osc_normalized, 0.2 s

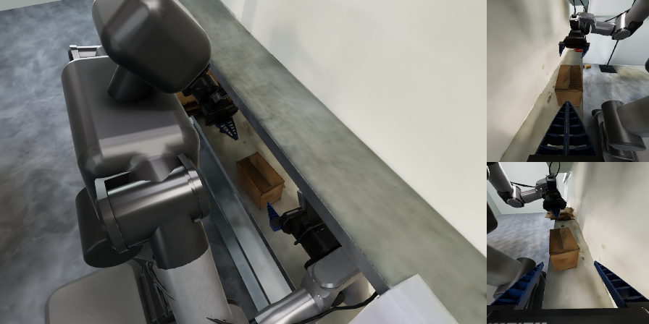R 304 -143 119, 6 94 -34, 100 -7 0, 101. L 273 129 133, 16 -93 -33, -99 -17 0, 0. Camera 0 -501 825, 28 58 -77, 90 -43 0

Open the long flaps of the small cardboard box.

[-0.012, 0.033, -0.013, 0.005, -0.001, 0.079, -1.00, 0.018, -0.058, -0.017, 0.007, -0.005, -0.063, 1.00]
